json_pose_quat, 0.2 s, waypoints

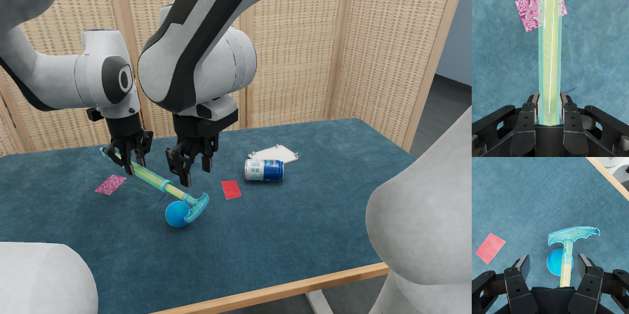R 375 4 174, 0 1 -100, -65 76 1, 60. L 525 146 120, 0 -3 -100, 60 -80 2, 24. Camera -147 54 543, 82 -22 -53, -26 -97 0
{"right": {"position": [0.375, 0.004, 0.174], "rotation": [0.000, -0.349, 0.937, 0.003], "gripper": 0.060}, "left": {"position": [0.525, 0.146, 0.120], "rotation": [0.013, 0.949, 0.314, -0.004], "gripper": 0.024}}

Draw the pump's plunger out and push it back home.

{"right": {"position": [0.382, 0.016, 0.164], "rotation": [-0.001, -0.333, 0.943, 0.000]}, "left": {"position": [0.535, 0.137, 0.114], "rotation": [0.001, 0.945, 0.327, 0.001], "gripper": 0.000}}
